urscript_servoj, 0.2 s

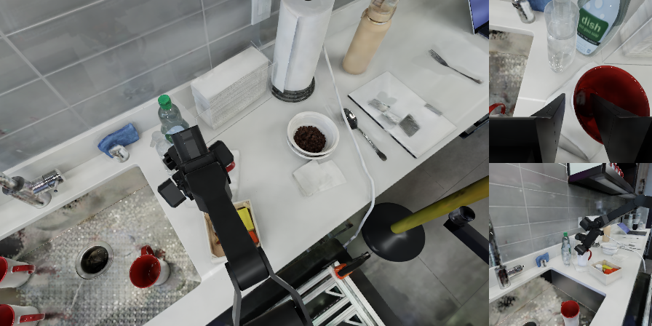R joints -6 105 77 -28 -5 -15, 464 -36 110, 55 2 -83, 16 -98 8, 31. Camera 149 0 750, 37 -23 -90, -52 -85 0
servoj([-0.1058, 1.8366, 1.3380, -0.4878, -0.0800, -0.2699])
rq_move(164)

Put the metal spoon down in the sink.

servoj([-0.1338, 1.7470, 1.3373, -0.5749, -0.0867, -0.2890])
